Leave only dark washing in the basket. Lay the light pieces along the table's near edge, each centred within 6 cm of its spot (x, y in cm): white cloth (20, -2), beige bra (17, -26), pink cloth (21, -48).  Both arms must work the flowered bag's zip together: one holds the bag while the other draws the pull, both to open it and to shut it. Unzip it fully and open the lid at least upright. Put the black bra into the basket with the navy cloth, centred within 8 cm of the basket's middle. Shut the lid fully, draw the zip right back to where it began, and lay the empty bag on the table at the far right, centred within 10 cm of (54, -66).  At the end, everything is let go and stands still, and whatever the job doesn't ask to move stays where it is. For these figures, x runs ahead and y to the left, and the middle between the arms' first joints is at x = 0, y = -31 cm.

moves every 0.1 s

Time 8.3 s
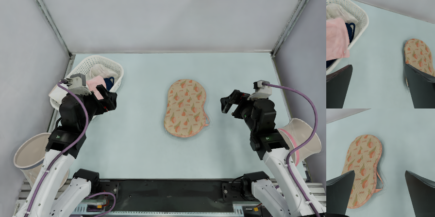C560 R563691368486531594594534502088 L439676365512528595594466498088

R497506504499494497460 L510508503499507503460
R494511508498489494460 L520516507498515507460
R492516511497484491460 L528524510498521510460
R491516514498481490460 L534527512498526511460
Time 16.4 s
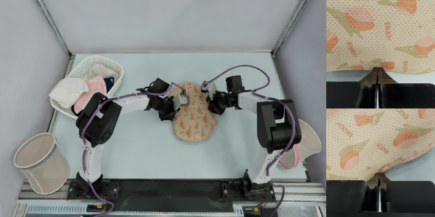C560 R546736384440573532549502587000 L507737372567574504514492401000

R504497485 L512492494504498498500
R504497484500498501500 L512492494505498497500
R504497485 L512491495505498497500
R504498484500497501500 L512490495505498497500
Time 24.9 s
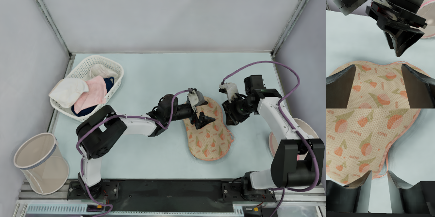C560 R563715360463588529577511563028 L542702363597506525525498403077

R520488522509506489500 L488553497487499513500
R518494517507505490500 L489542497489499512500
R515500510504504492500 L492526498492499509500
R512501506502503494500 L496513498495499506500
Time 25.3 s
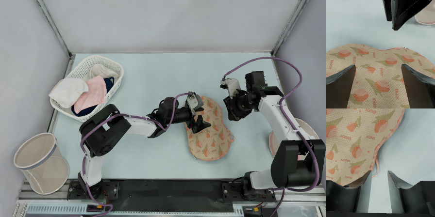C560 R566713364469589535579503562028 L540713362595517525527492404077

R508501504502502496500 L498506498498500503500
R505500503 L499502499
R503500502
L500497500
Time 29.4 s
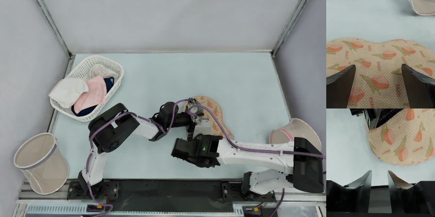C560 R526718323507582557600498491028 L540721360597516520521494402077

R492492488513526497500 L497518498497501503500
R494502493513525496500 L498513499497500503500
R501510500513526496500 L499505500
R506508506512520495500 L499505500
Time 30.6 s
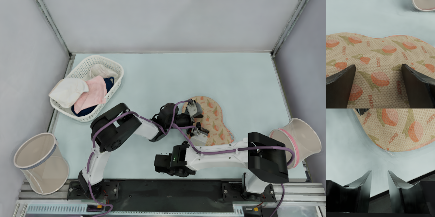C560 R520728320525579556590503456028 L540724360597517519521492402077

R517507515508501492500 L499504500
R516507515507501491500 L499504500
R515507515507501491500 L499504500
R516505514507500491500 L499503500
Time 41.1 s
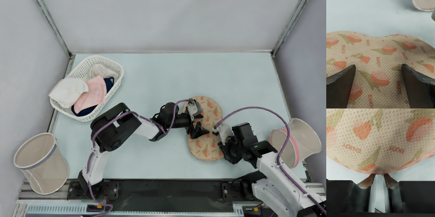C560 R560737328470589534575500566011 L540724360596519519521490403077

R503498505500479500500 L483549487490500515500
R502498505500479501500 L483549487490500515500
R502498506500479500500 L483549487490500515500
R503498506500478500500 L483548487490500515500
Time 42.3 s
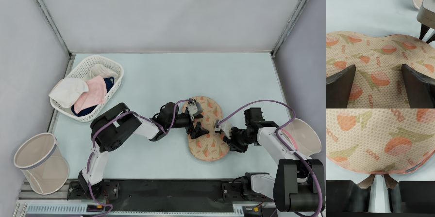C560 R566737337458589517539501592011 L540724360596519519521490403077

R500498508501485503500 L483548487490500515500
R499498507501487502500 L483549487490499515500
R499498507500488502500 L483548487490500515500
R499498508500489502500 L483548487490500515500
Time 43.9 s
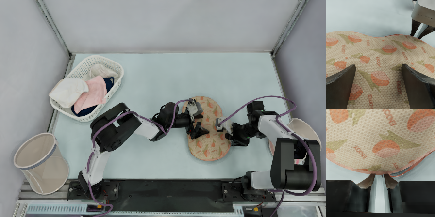C560 R567737342454588509521501598011 L540724360596519519521490403077

R498498501 L483548487490500515500
R498498501 L483548487490500515500
R498498501 L483548487490500515500
R498498501 L483548487490500515500
R498499501 L483548487490499515500
R498499501 L483549487490500515500
R498499501 L483549487490500515500
R498499501 L483549487490500515500
R498499501 L483549487490500515500
R498499501 L483548487490500515500
R499499501 L483548487490499515500
R499499501 L483549487490500515500
R499499501 L483549487490500515500
R499499501 L483549487490500515500
R499499501 L483548487490500515500
R498498502501500501514 L483548487490500515500
R497497503 L483549487490500515500
R498497505501498501500 L483549487490500515500
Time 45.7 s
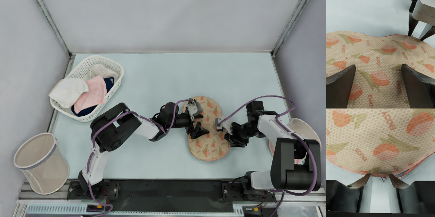C560 R566736343452587509520501598024 L540724360596519519521490403077

R502498506501498500490 L483549487490500515500
R504499507501497500489 L483549487490499515500
R504501508502495500492 L483548487490499515500
R504501511503493500500 L483549487490500515500
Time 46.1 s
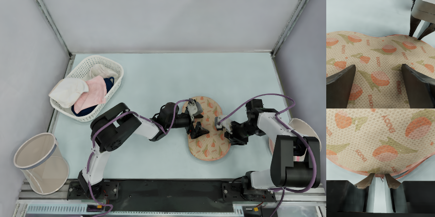C560 R566736343451587506517503598014 L540724360596519519521490403077

R503500514504492501500 L483549487490500515500
R502500518504491502500 L483549487490500515500
R501500521505490502500 L483549487490500515500
R500500524505489503500 L483549486490500515500
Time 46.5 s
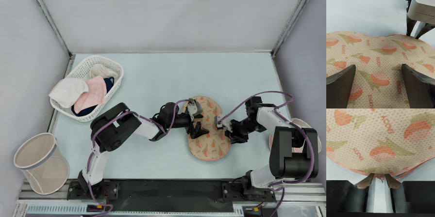C560 R566736345450587501511505599014 L540724360596519519521490403077

R498499527506489504500 L483549486490500515500
R498499530507490503500 L483549486490500515500
R497499531508492503500 L483549486490500515500
R497499531508493503500 L484549485490500515500
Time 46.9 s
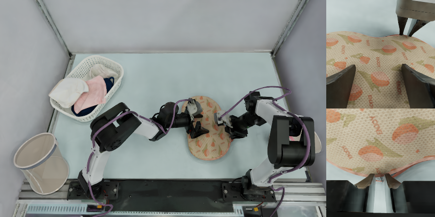C560 R566736350448585496502506600014 L540724360596519519521490403077

R496500530507493502500 L484549485490500515500
R497500528506494502500 L484549485490500515500
R497501525505494501500 L484549485490500515500
R498501522504495501500 L484549485490500515500
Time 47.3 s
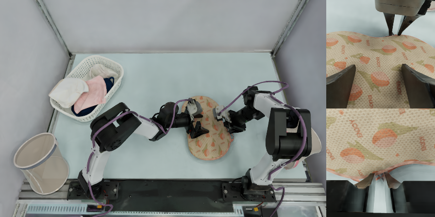C560 R565736357447585495498504600014 L540724360596519519521490403077

R499501520503496501500 L484549485490500515500
R499501518503496501500 L484549485490500515500
R499501516503497501500 L484549485490500515500
R499501516504496501500 L484549485490500515500
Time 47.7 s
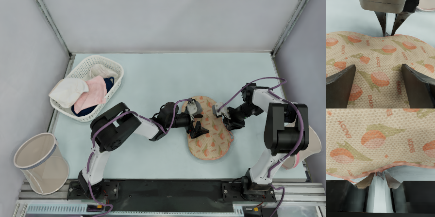C560 R564736360447584493496505600014 L540724360596519519521490403077

R499501516504496500500 L484549485489500515500
R499501515504496500500 L484549485490500515500
R500501513504497500500 L484549485490500515500
R500501510504498500500 L484549485490500515500
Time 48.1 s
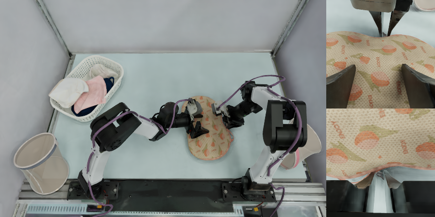C560 R564736362447584492494506600014 L540724360596519519521490403077

R501501508504498500500 L484549485490500515500
R501501508504498500500 L484549485490500515500
R501502508504498500500 L484549485490500515500
R501501507503498500500 L484549485490500515500
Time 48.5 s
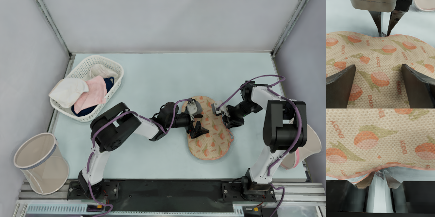C560 R564736362447584492493505600014 L540724360596519519521490403077

R501501507503499500500 L484549484490500515500
R501502506 L484549485490500515500
R501501504 L484549485490500515500
R501501503 L484549485490500515500
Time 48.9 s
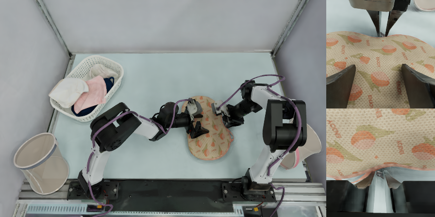C560 R564736364446584493492503600014 L540724360596519519521490403077

R501501502 L484549485490500515500
R501501501 L484549485490500515500
L484549485490500515500
L484549485490500515500
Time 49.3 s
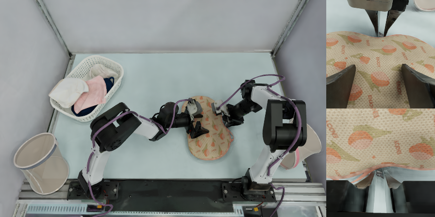C560 R564736364446584494492502600014 L540724360596519519521490403077

R501501498 L484549484490500515500
R501501498 L484549485490500515500
R501501498 L484549485490500515500
R501501498 L484549485490500515500
R501501498 L484549485490500515500
R501501498 L484549485490500515500
R501501498 L484549485490500515500
R501501498 L484549485490500515500
R501501498 L484549484490500515500
R501501498 L484549485490500515500
R501501498 L484549485490500515500
R503499498499500500525 L484549485490500515500
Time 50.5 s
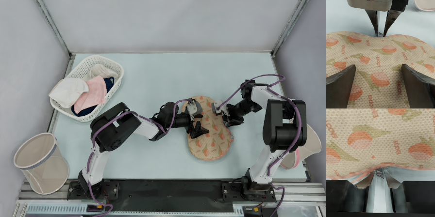C560 R564736365446584495492501600017 L540724360596519519521490403077

R504496498499500500525 L484549484490500515500
R510487497499500500518 L484549485490500515500
R516478495 L484549485490500515500
R515478494485520497500 L484549485490500515500
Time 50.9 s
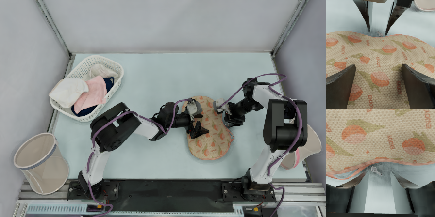C560 R566734367446584498493498600039 L540724360596519519521490403077

R511483491473539494500 L484549485490500515500
R504490487462555491500 L484549485490500515500
R503497483456565490500 L484549485490500515500
R501499481454571489500 L484549485490500515500
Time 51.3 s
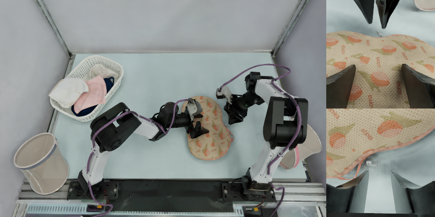C560 R568732369450587500538522590039 L540724360596519519521490403077

R501497482455574488500 L484549485490500515500
R501495485457576488500 L484549485490500515500
R501494488459577488500 L484549485490500515500
R502495489461579488500 L484549485490500515500
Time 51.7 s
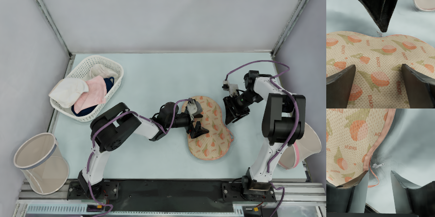C560 R568732366457590498585541534039 L540724360596519519521490403077

R502495490463579488500 L484549485490500515500
R504495493466581487500 L484549484490500515500
R505497493467581487500 L484549485490500515500
R505498492469582487500 L484549485490500515500
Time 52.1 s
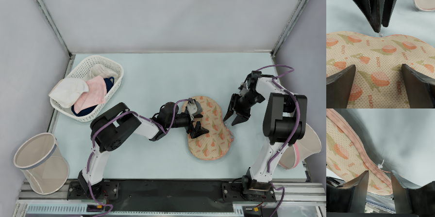C560 R567732366464593498585532457039 L540724360596519519521490403077

R505498491471583487500 L484549485490500515500
R505495492474584487500 L484549485490500515500
R506492495477584486500 L484549485490500515500
R506495497484562489500 L484549485490500515500
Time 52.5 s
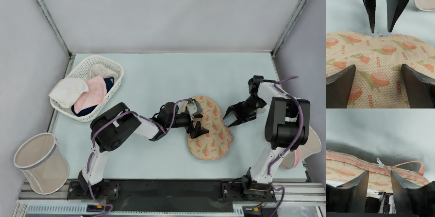C560 R566731364472596498534508406039 L540724360596519519521490403077

R506500496489541491500 L484549485490500515500
R504507495493522494500 L484549485490500515500
R503511492495512495500 L484549485490500515500
R502512490496507495500 L484549485490500515500
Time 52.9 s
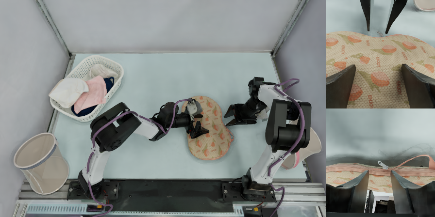C560 R566733366474597500510503401039 L540724360596519519521490403077

R501510490497504495500 L484549485490500515500
R501510489496503496500 L484549485490500515500
R500510489496502496500 L484549485490500515500
R501511488496502496500 L484549485490500515500
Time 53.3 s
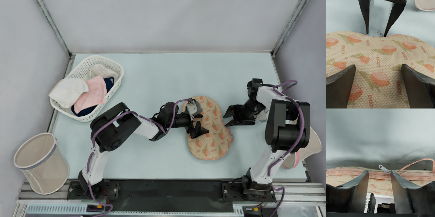C560 R565735366475597502508504400039 L540724360596519519521490403077

R500513487495501496500 L484549485490500515500
R501512487495501496500 L484549485490500515500
R502509487495501496500 L484549485490500515500
R503508487495502496500 L484549485490500515500
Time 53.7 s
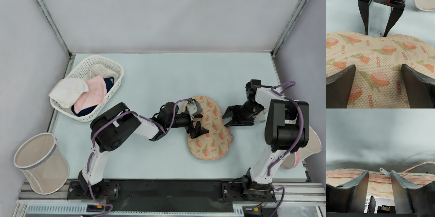C560 R565736366475597502508505400039 L540724360596519519521490403077

R503507486494502496500 L484549485490500515500
R503506486494502496500 L484549485490500515500
R503506486494501496500 L484549485490500515500
R503505487495501497500 L484549485490500515500
